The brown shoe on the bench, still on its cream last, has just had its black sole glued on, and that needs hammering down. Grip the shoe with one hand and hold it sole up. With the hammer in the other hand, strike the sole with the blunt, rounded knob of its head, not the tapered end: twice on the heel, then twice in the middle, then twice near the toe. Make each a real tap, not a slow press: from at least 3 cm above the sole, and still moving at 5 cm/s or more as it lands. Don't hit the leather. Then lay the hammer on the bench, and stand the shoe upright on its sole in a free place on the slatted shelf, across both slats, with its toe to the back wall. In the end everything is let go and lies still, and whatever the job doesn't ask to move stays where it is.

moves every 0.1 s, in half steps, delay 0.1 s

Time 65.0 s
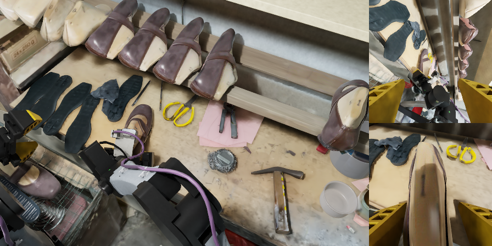C552 R460697374516559579599495484087 L407653363561537570541409513093

R483484525505496509500
R483484525503496509500
R484488522503496509500
R488490519503496508500
R491496511502496506500
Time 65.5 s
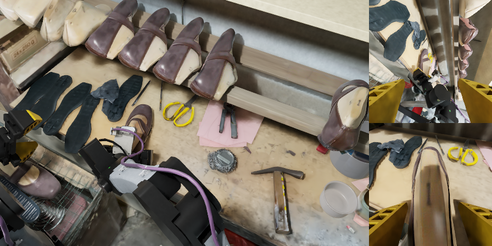C552 R459696376514558580599498484087 L407653363561537570541409513093

R493500505
R494500502
R494500502
R496500501
hold
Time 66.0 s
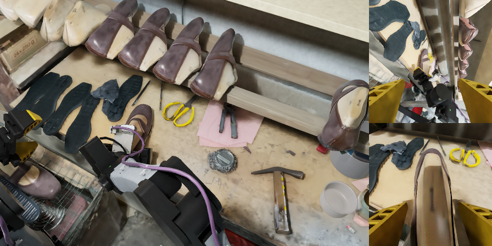C552 R458696376512558580599499486087 L407653363561537570541409513093

hold
hold
hold
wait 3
R504502499500502500460
R502502499500502500460
